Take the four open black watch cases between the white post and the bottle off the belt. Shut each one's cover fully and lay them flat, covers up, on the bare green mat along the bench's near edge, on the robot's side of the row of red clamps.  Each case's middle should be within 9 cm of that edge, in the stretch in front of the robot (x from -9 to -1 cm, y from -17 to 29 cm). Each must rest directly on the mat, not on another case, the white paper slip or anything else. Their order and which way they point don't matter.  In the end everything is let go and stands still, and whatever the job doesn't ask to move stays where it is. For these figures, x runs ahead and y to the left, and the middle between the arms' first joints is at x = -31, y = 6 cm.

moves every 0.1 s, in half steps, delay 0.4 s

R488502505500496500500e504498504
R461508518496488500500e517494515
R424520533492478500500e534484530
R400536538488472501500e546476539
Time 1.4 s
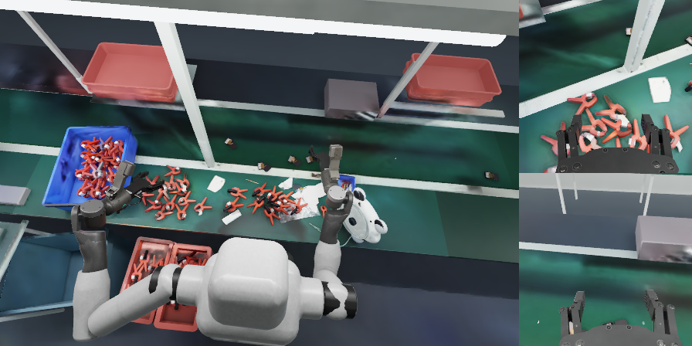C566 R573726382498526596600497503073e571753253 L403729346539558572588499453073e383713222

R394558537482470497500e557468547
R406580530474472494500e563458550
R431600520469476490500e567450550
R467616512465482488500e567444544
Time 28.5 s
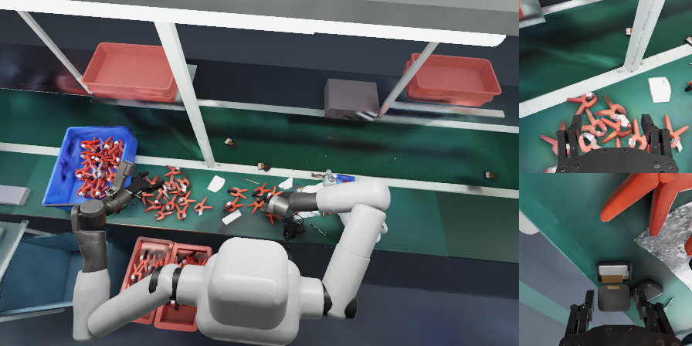C566 R545777297528594480553502585050e581657300 L403729346539558572588499453073e383713222

R521490487502500504500
R517492489502500504500
R515494489e515484483
R511496491500502502500e509484487
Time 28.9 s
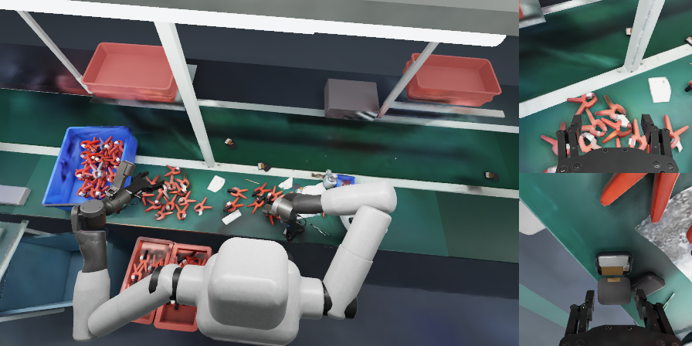C566 R548775295526595482553501585050e585656298 L403729346539558572588499453073e383713222

R508502496509502513461
R502508498515500523460
R499508490516502527473
R497510490516502527492e602556426
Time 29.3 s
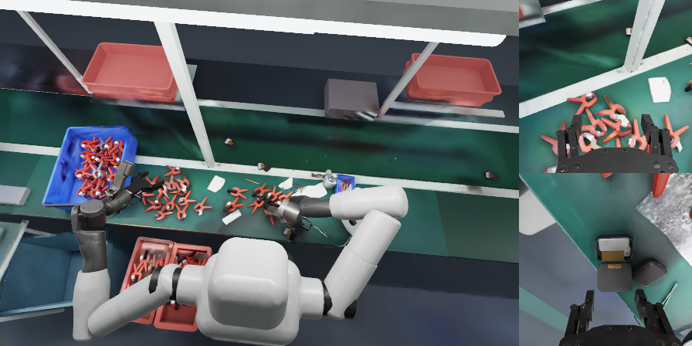C566 R551774293524596484553501585050e591655293 L403729346539558572588499453073e383713222

R499506490507502516500e565544452
R497502490
hold
hold
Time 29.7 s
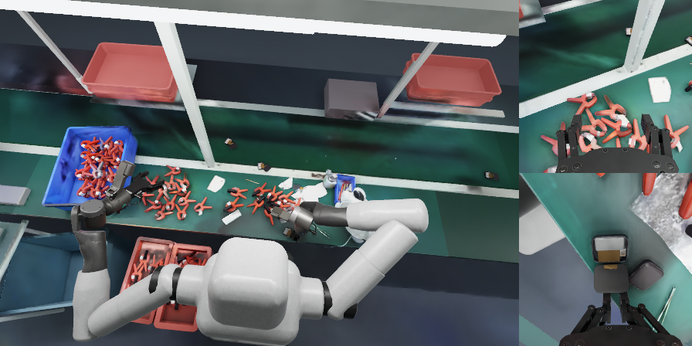C566 R551775294509600495552499585011e603657285 L403729346539558572588499453073e383713222

hold
R492500504
R487502511
R479494515
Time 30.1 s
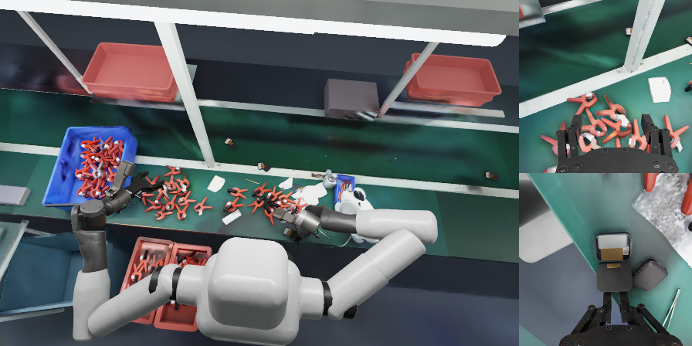C566 R551776293504600497553501585011e610662280 L403729346539558572588499453073e383713222

R475486518e489506517
R473488520e489508517
R473494518
R477498513
R481502513
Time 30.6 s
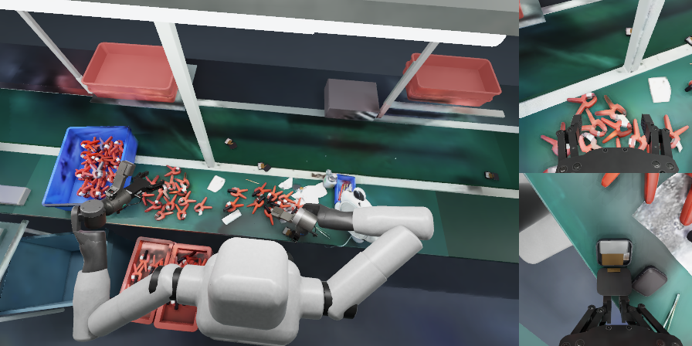C566 R548775295504600496553501584011e608662283 L403729346539558572588499453073e383713222

R485508511
R485512511
R486512507
R488510505
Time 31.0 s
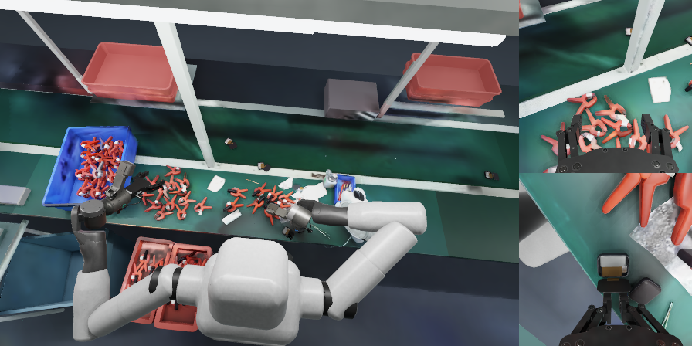C566 R543774298504600496553501585011e605662287 L403729346539558572588499453073e383713222

R492512502
R494514502
R498512500
R498512500
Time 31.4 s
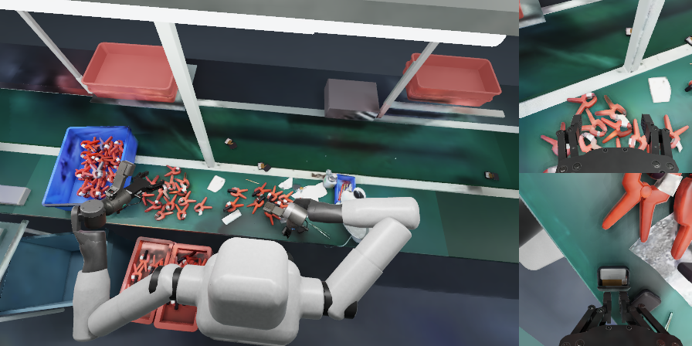C566 R541776299504600496553501585011e602663290 L403729346539558572588499453073e383713222

R500514502
R500512500e502518504
R500506500e504514502
hold
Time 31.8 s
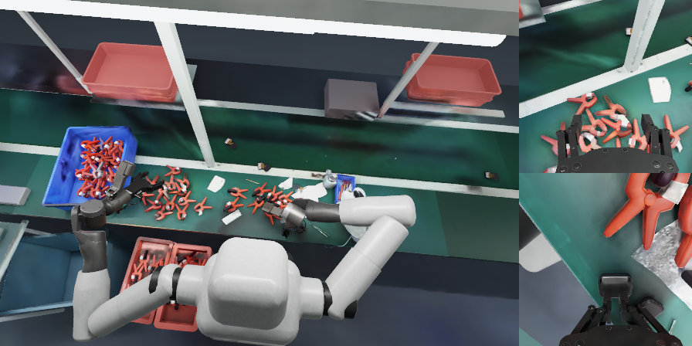C566 R539778300504600496553501585011e601665291 L403729346539558572588499453073e383713222

hold
hold
R498474508502502504500
R497446518504502508500
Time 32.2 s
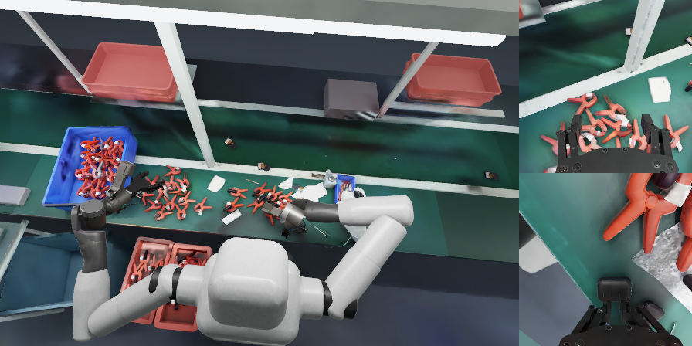C566 R540779300504600497553500585010e601667292 L403729346539558572588499453073e383713222

R491422547509502511540
R486414567509504513540
R484420591513504517540
R480430603513502519525e507474480
R482452591511502515513e492474494
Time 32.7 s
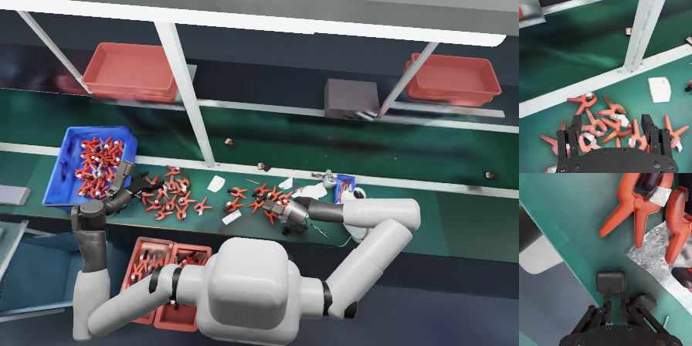C566 R539773302501600498554501584016e604664288 L403729346539558572588499453073e383713222

R487470581511502511500
R484482569509502513500
R487488549507502510500e486484505
R487496547507500510500e483482509
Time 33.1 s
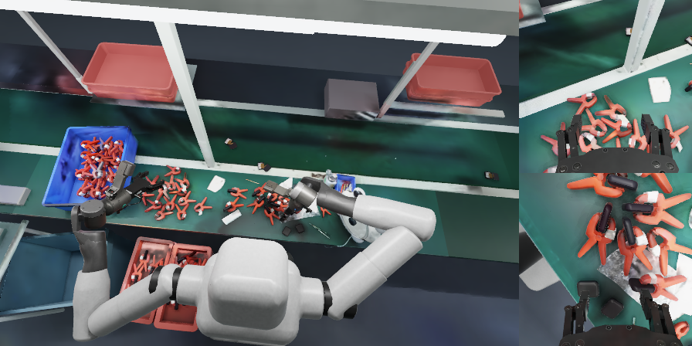C566 R535758319488599505554502584064e607660283 L403729346539558572588499453073e383713222

R486500561509498511500
R482502571509500513500
R487504547507500510500
R485508547509498511500
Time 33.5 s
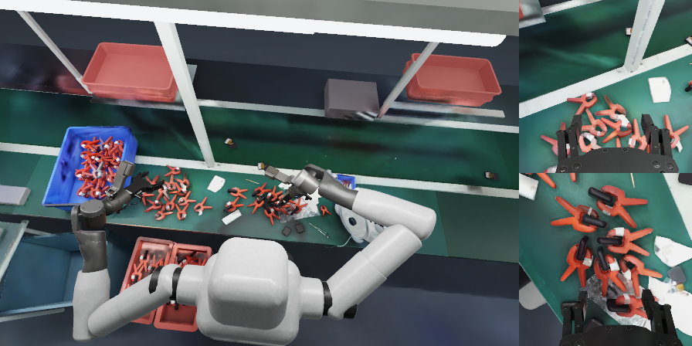C566 R532754332480597511555502584066e606658284 L403729346539558572588499453073e383713222

R480512559509498517500
R478516567509498517500
R485512547507498512500
R485516545509498513500
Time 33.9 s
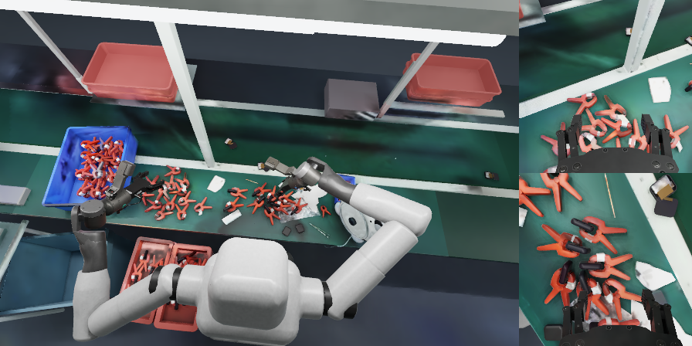C566 R529754344471594517554501584066e604660286 L403729346539558572588499453073e383713222

R477520557511498519500
R478526563511498519500
R486518541507498512500
R486522541509498513500
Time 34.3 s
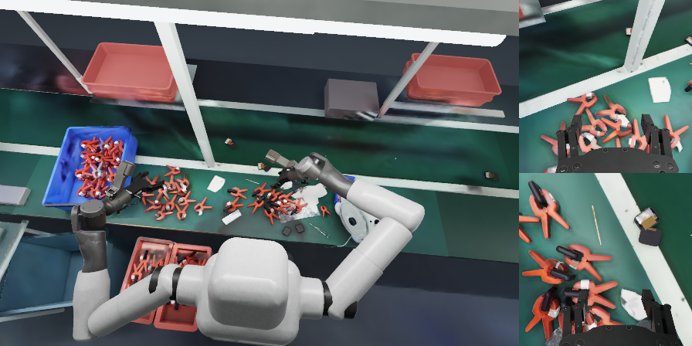C566 R525756355460589523552501586066e603664290 L403729346539558572588499453073e383713222

R479524553511496519500
R483530549509496517500
R488522537507498512500
R490518529507498510500e493538510
